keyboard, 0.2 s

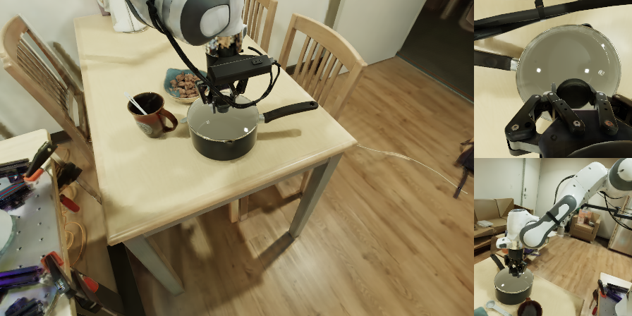R -38 461 554, -3 100 0, -90 -3 -43, 54. Camera 584, 0 78 63, 100 0 0

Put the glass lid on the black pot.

> f1 x40
